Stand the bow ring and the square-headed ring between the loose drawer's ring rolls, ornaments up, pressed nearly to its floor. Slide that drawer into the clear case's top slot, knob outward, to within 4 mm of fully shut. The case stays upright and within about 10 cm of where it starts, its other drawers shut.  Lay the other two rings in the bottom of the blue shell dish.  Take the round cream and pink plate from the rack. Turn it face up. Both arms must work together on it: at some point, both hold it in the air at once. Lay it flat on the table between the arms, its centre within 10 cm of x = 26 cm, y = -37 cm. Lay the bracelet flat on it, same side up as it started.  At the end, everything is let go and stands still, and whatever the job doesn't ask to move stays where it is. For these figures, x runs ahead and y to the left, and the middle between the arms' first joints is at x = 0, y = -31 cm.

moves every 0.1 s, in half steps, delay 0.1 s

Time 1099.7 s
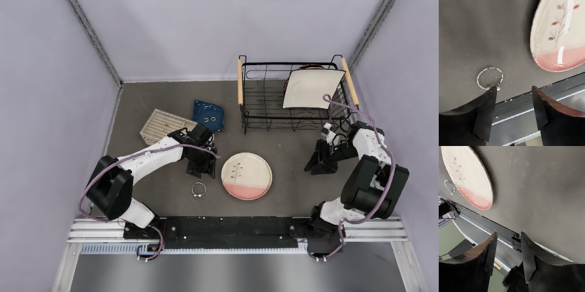C561 R575710339442580513579559485037 L478718337527596509595475483059

R505482493497498506500 L462522483512484527500
R500486494 L471518492512486522508
R496490496 L473518495509486519508
R496492498 L476520492509488519506
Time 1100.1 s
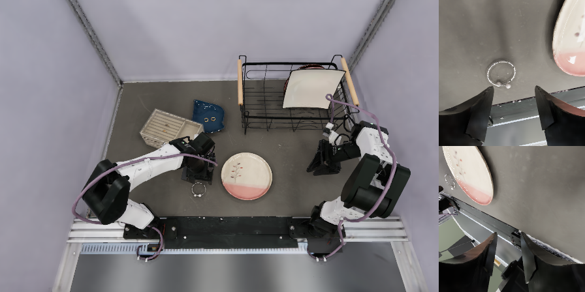C561 R576709338441580511579560486037 L473722333514598515598489486070

R497492500 L479518492509490516500
R497492500 L482514495508490514500
R496492501 L483514497509490513500
R496494501 L485514498508490512500
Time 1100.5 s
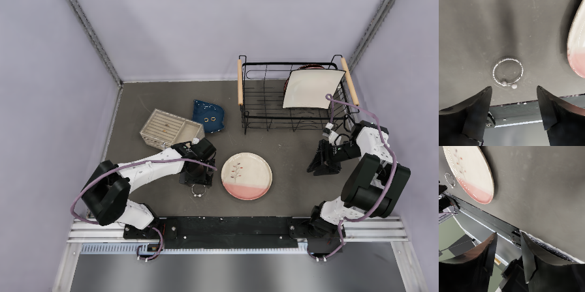C561 R576708338440580510578560486037 L471724331508598517599494487071

R497496500 L486514497508490512500
L490510501507492507500
L494506505507492505500
L495504507506494503500
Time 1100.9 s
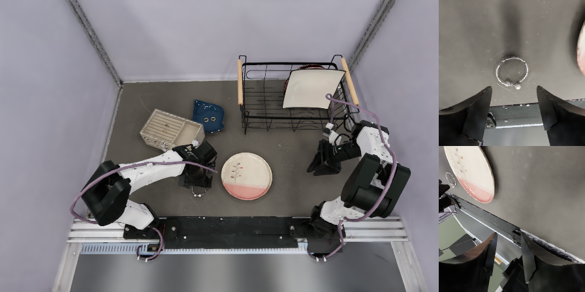C561 R576708337440580510578561486037 L469725330504598518599498488071

L497502508507494502500
L500502508507494502500
L498502507507494502500
L498502507506494503500
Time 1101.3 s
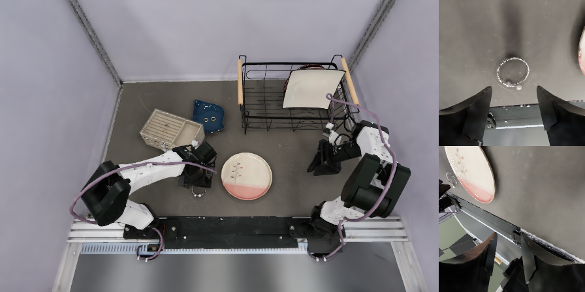C561 R576708338440579510578561486037 L469726330503598519599499489071

L498502504
hold
hold
hold
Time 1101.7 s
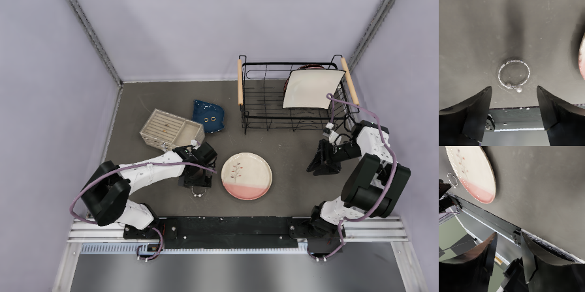C561 R576708338440579510578561485037 L469726331502598522600500492071

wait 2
L501506499
L500510500
L500522500
L499530499
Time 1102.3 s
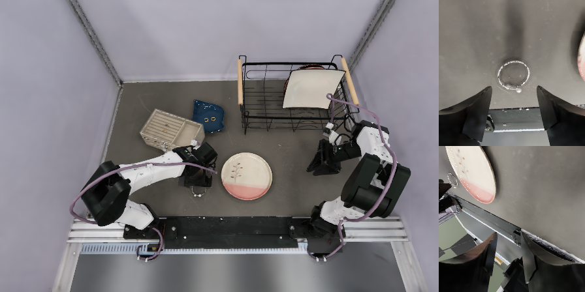C561 R576708338440579510578561485037 L469726331502598522600500492071

L500532500
L499530501
L501526504
L500526503
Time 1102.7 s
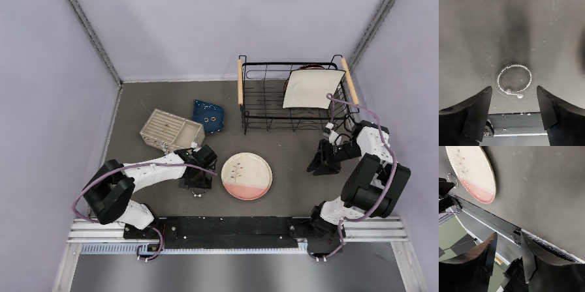C561 R576708338440579510578561485037 L469730331502598522600500492071

L500522503
L499520501
L500518503
L499516501
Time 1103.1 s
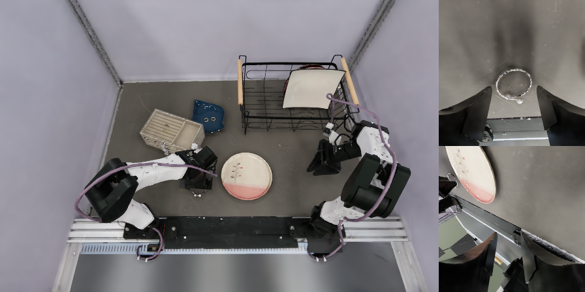C561 R576708338440579510578561485037 L469732331502597522600500492071

L497516500
L497512500
L497510500
L497508500
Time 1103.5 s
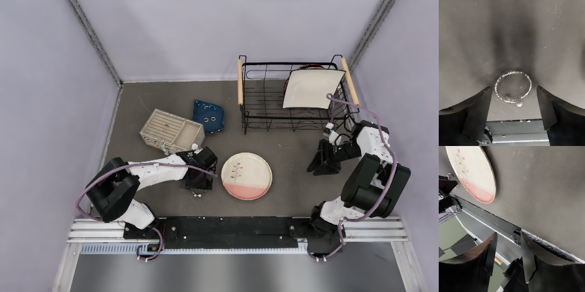C561 R576708338440579510578561485037 L469733331502597523600499492071

L496508498
L496508498
L497504500
hold
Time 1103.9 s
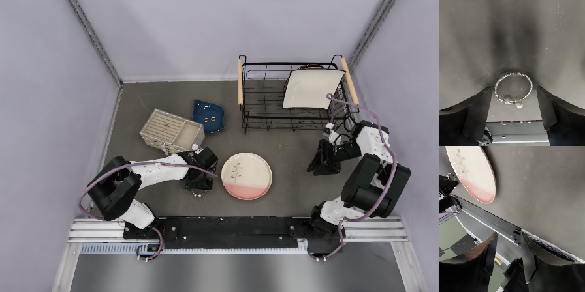C561 R576708338440579510578561485037 L469734331502598522600500492071

hold
L499502499499502499467
L499502499499502499467
L499502499497502500476
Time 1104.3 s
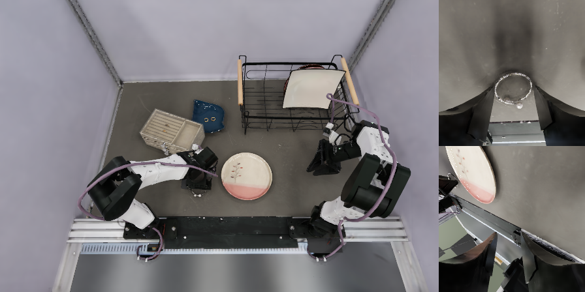C561 R576708338440579510578561485037 L469734331502598522600500492059

L499502499497502500483
L497502497497502500483
L497502497497502500483
hold
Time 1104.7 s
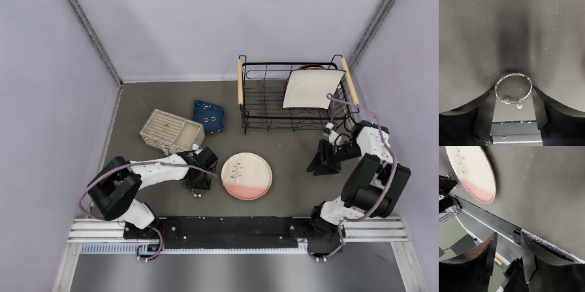C561 R576708338440579510578561485037 L469734331502598522600500491055

hold
L499486499
L499470499
L497454497
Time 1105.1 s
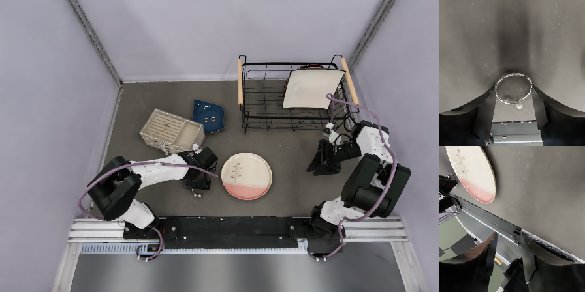C561 R576708338440579510578561485037 L469734331502598522600500490055

L499438499
L506442503
L508454506
L506470503
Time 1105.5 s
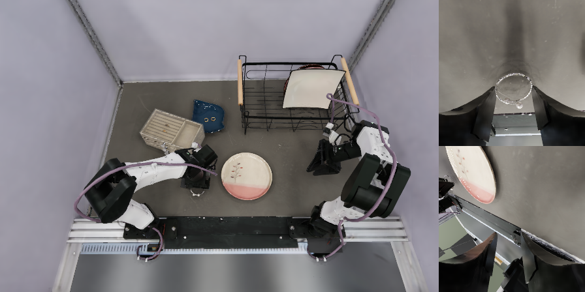C561 R576708338440579510578561485037 L468730331501598521600501490055

L504476502
L507476505
L508476506
L508478506503498494490
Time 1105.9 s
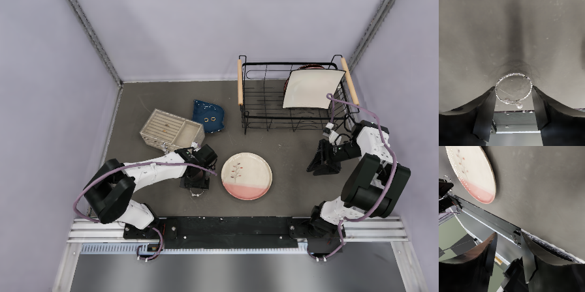C561 R576708338440579510578561485037 L468728330500598520600502490055

L507482505
L504492502
hold
hold
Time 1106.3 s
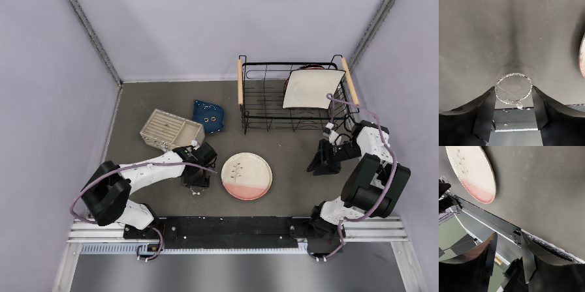C561 R576708338440579510578561485037 L469726331502598521600500490055

hold
L507496502
L513490505
L531476510500502500490
L545466510
L569458513497506503490
